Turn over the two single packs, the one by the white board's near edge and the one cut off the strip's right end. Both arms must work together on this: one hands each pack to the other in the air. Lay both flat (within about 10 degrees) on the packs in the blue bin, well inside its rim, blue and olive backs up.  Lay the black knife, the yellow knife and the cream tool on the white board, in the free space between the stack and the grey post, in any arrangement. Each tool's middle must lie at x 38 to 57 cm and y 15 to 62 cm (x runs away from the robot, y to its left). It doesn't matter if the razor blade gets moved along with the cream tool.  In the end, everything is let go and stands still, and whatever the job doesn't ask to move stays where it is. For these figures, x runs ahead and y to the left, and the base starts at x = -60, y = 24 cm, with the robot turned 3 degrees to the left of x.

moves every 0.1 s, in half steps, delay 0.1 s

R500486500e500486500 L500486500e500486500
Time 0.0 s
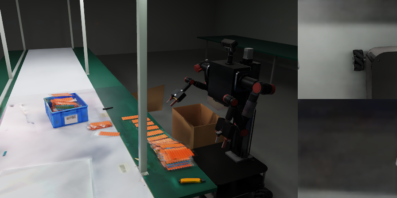C520 R547717818429563468461502592071e654697880 L619718635477597491465501594070e665706662 E500530

R497474507e499472502 L499474502e500472500
R497466507e499464502 L499466502e500464500
R498466504e499464502 L500464500e500464500
R498466504e499464502 L500464500e500464500
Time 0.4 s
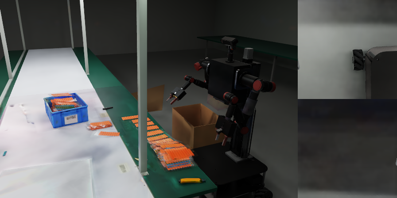C520 R547712818429563468461502592071e654692880 L619713635477597491465501594070e665701662 E500530

R500466506e501464503 L499466502e500464500
R500466506e501464503 L499466502e500464500
R498468504e500464500 L500466500e500464500
R498466504e500464500 L502466501e500464500
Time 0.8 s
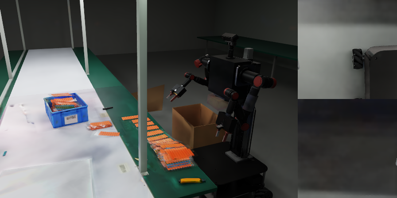C520 R547705818429563468460502592071e654685880 L619706635477597491465501594070e665694662 E500530

R498466506e499464502 L501464503e500464500
R498466506e499464502 L499464502e500464500
R498466504e499464502 L500466500e500464500
R498466504e499464502 L500466500e500464500
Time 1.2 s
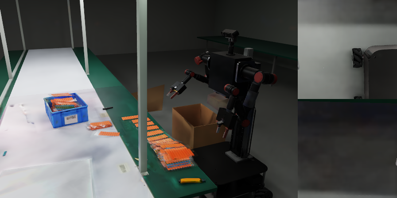C520 R547698818429563468460502592071e654678880 L619699635477597491465501594070e665687662 E500530

R498466504e500464500 L499466502e500464500
R498466506e500464500 L499464502e500464500
R498466506e499464502 L500464500e500464500
R500466504e499464502 L500466500e500464500
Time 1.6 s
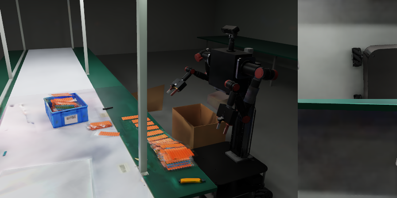C520 R547691818429563468460502592071e654672880 L619692635476597491465500594070e665680662 E500530

R498476504e499474502 L499476502e499474502
R498490506e499488502 L499490502e499488502
R498498506e502492501 Le504496502
R498500504e504492502 Le504496502
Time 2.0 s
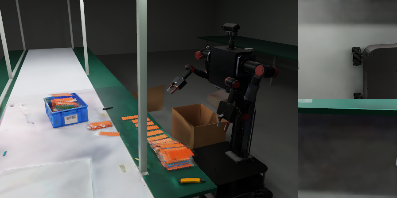C520 R548687818429563468460502592071e653668880 L619689635477597491465501594070e665676662 E500530

R498502504e504492502 Le504496502
R500502506e504492502 Le504496502
R500500506
hold
hold
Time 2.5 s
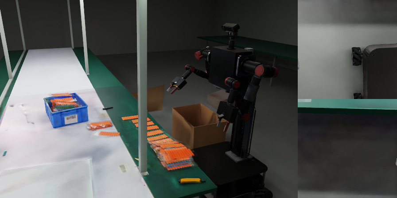C520 R547687818429563468461502592071e653668880 L619689635477597491465501594070e665676662 E500530

hold
B504498500
B509497500
B514496499
B517495499
B518495499
B518494500
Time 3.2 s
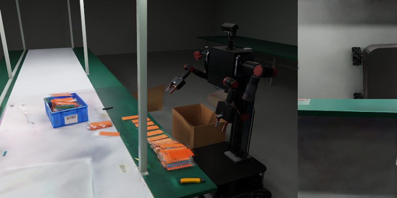C520 R544687818429563468461502592071e650668880 L616689635477597491465501594070e662676661 E500530

B518494500
B518494500
B518494500
B518494499
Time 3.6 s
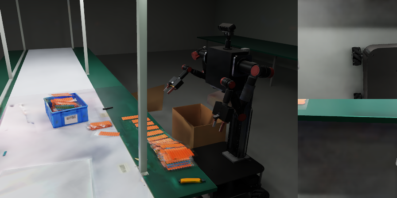C520 R539687818429563468461502592071e645668879 L611689634477597491465501594070e657676661 E500530

B518494499
B518495499
B518495500
B518495500
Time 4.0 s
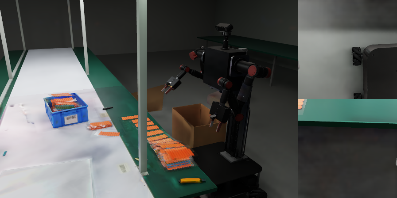C520 R534687817429563468461502592071e640668879 L606689634477597491465501594070e652676660 E500530

B518494500
B518494499
B518494499
B518494499
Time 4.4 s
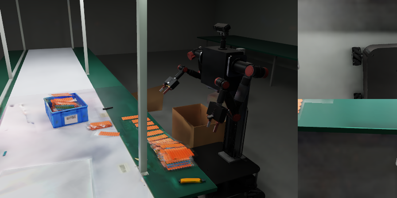C520 R530687816429563468461502592071e636668878 L601689633477597491465501594070e647676660 E500530

B518494500
B518494500
B518495500
B518495499
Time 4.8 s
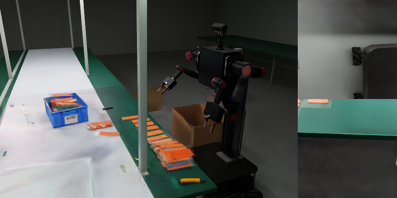C520 R525687816429563468461502592071e631668877 L596689633477597491465501594070e642676659 E500530

B518495499
B518494499
B518494500
B518494500
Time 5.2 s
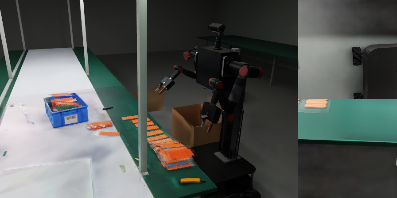C520 R520687815429563468461502592071e626668877 L591689632477597491465501594070e637676658 E500530

B518494500
B518494499
B518494499
B518494500
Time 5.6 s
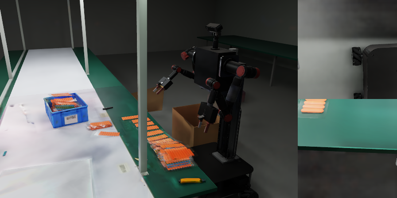C520 R515687815429563468461502592071e621668876 L586689631477597491465501594070e632676658 E500530

B518495500
B518495499
B517495499
B517494499
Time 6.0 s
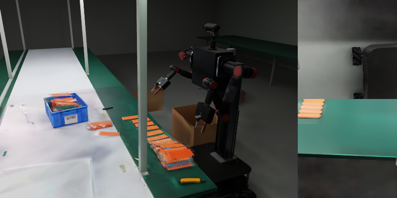C520 R510687814429563468461502592071e616668876 L582689631477597491465501594070e627676657 E500530

B517494499
B518494499
B518494500
B518494500
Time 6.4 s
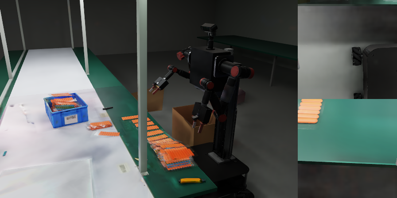C520 R505687814429563468461502592071e612668875 L577689631477597491465501594070e623676657 E500530

B518494499
B518495499
B518495499
B518495499
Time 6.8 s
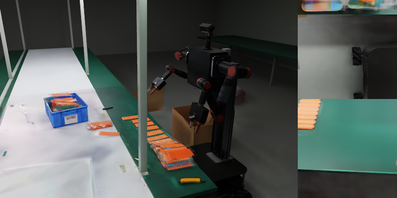C520 R501687814429563468461502592071e607668875 L572689630477597491466501594070e618676657 E500530

B518494499
B518494499
B518494500
B518494500
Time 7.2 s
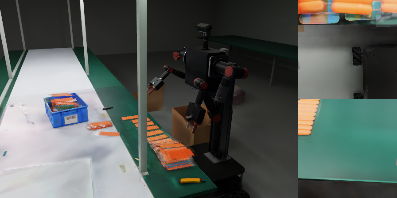C520 R496687813429563468461502592071e602668874 L567689630477597491466501594070e613676656 E500530

B518494499
B518494499
B518495499
B518495500
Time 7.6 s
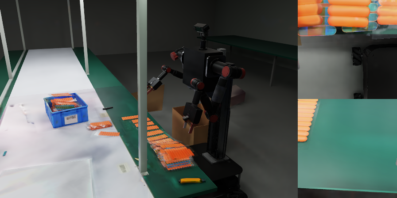C520 R491687813429563468461502592071e597668874 L562689629477597491466501594070e608676656 E500530

B518495499
B518494499
B518494499
B518494499
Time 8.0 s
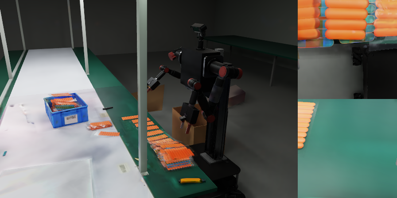C520 R486687812429563468461502592071e592668873 L557689629477597491466501594070e603676655 E500530

B518494500
B518494500
B518494499
B518494499
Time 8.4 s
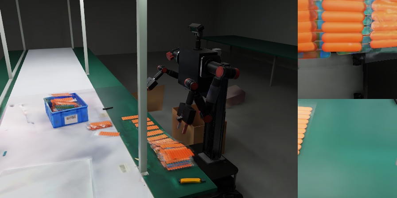C520 R481687812429563468461502592071e588668873 L552689628477597491466501594070e598676654 E500530

B518495499
B518495499
B518495500
B518494500
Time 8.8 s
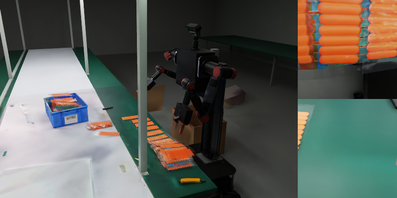C520 R476687812429563469461502592071e583668872 L547689628477597491466501594070e593676654 E500530

B518494499
B518494499
B518494499
B518494499
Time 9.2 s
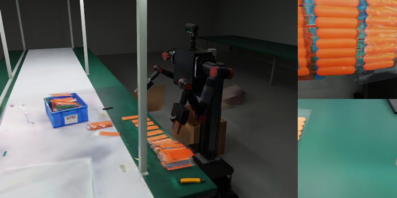C520 R472687811429563469461502592071e578668872 L542689627477597491466501594070e588676653 E500530

B518494499
B518495500
B518495500
B518495499
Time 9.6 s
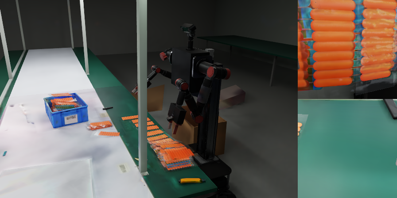C520 R467687811429563469462502592071e573668871 L537689627477597491466501594070e583676653 E500530

B517494499
B517494499
B518494499
B518494499
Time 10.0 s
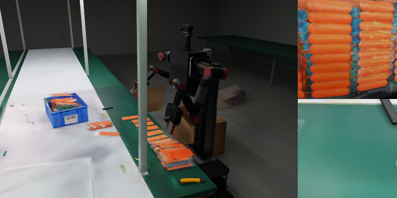C520 R462687811429563469462502592071e569668871 L532689626477597491466501594070e578676653 E500530

B518494499
B518494500
B518495500
B518495499
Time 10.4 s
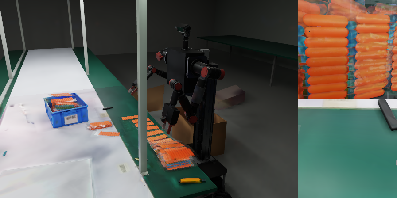C520 R457687810429563469462502592071e564668871 L527689626477597491466501594070e573676652 E500530

B518495499
B518494499
B518494500
B518494500
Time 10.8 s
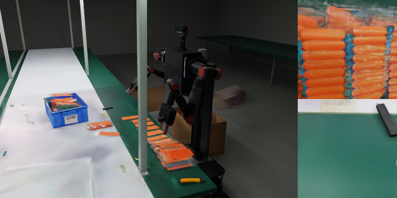C520 R452687810429563469462502592071e559668870 L522689626477597491467501594070e568676652 E500530

B518494499
B518494499
B518494499
B518495499
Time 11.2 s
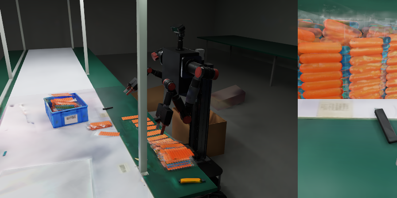C520 R448687810429563469462502592071e554668870 L517689625477597491467501594070e563676651 E500530

B518495499
B518495499
B518494500
B518494500
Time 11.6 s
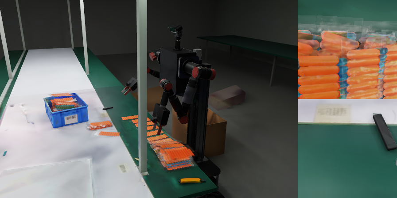C520 R443687809429563469462502592071e550668869 L512689625477597491467501594070e558676651 E500530

B518494499
B518494499
B518494499
B518494499
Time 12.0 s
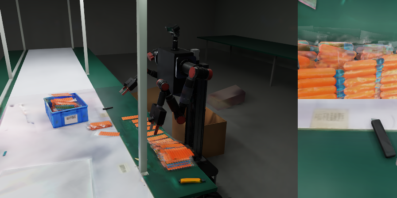C520 R438687809429563469462502593071e545668869 L507689624477597491467501594070e553676650 E500530

B518495500
B518495500
B518495499
B518494499
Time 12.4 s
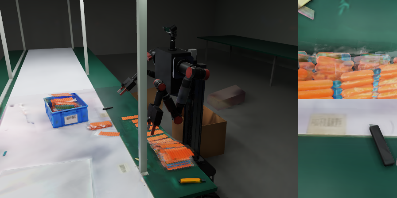C520 R433687808429563469462502593071e540668868 L502689624477597491467501594070e548676650 E500530

B518494499
B518494499
B518494499
B518494499
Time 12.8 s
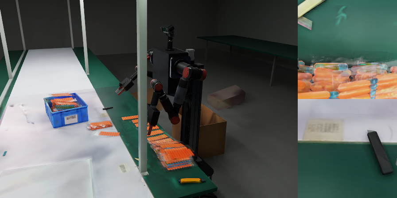C520 R428687808429563469462502593071e535668868 L497689624477597491467501594070e543676649 E500530

B518494500
B518495500
B518495499
B517495499
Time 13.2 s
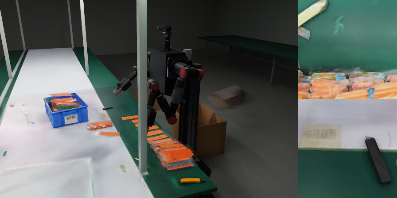C520 R423687808429563469462502593071e531668867 L492689623477597491467501594070e538676649 E500530

B517494500
B517494499
B518494499
B518494499
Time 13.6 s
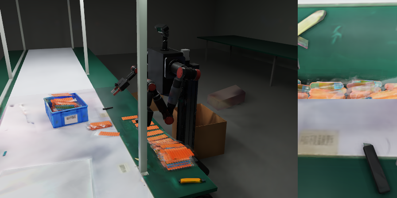C520 R419687808429563469462502593071e526668867 L487689623477597491467501594070e533676648 E500530

B518494499
B518494500
B513496500
B509497499
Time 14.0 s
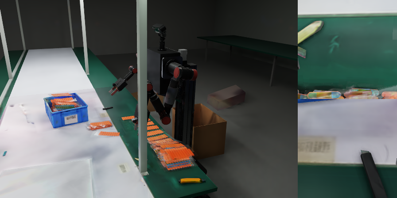C520 R414687807429563470463502593071e522668867 L482689622477597491467501594070e528676648 E500530

hold
hold
hold
hold
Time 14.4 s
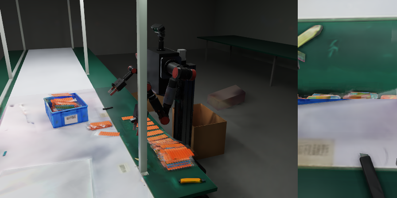C520 R413687807429563470463502593071e520668866 L480689622477597491467501595070e527676648 E500532

hold
E500590
E500590
E500546
E500509
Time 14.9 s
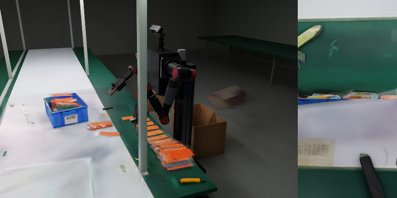C520 R413687807429563470463502593071e520668866 L480689622477597491467501595070e526676648 E500546

hold
hold
L492500510501502498500
L483502521501504498500
L460508547500510494500
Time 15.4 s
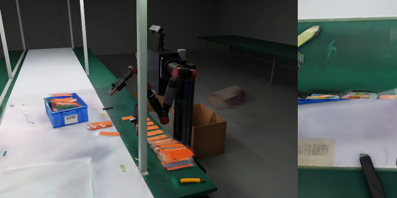C520 R413687807429563470463502593071e520668866 L479689624477597492468501595070e525676649 E500548

L441512569502514490500
L431514583502516490500
L425514589502518490500
L425514589502518490500
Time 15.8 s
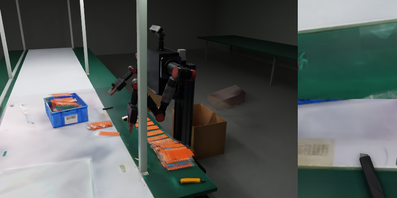C520 R413687807429563470463502593071e520668866 L466692639484599495478502598070e519673655 E500548

L425514589502518490500
L424516590503518488500
L424516590504516491500
L428522586503514493500
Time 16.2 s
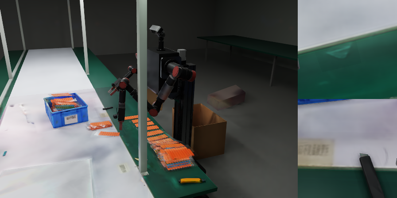C520 R413687807429563470463502593071e520668867 L450696658492600498492501600070e509667664 E500548

L433530579501514492500
L437538574500512494500
L441542569502508494500
L448544561501506496500
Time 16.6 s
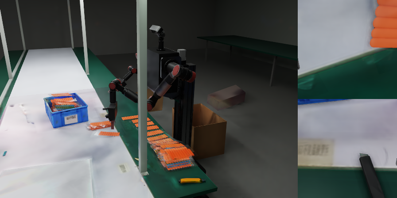C520 R412687807429563470463502593071e520668867 L436704675498600500501500600070e501659670 E500548

L453544555501506496500
L466528538
L478514524
L492506510e489490489
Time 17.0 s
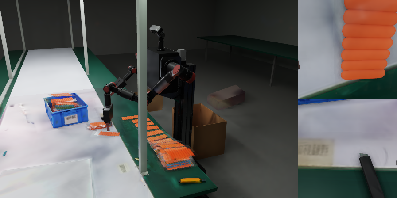C520 R413687807428563470463502593071e520668867 L428712685500600501504499600070e495653673 E500548

Le494496487
hold
hold
hold
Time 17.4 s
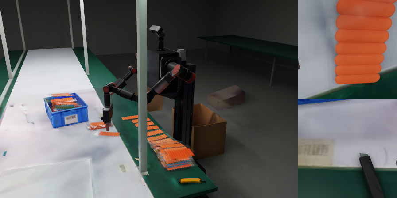C520 R413687807428563470463502593071e520668867 L427713686500600501505499600070e494652672 E500548

L497506503498502499500
L496512505
L494526510500504500500
L492538514500508500500
L492542516500508500500
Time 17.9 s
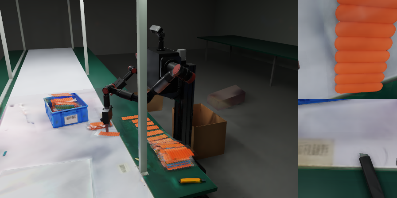C520 R413687807428563470463502593071e520668867 L426717687500600500507500600070e494651672 E500548

L491540518500508500500e490490492
L495528513e492492488
L495516507
L499508502
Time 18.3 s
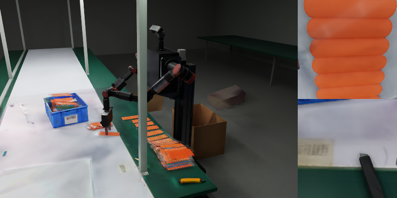C520 R413687807428563470463502593071e520668867 L424724691500600501512499599070e492650671 E500548

hold
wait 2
L499500502
L499502504
L499508504
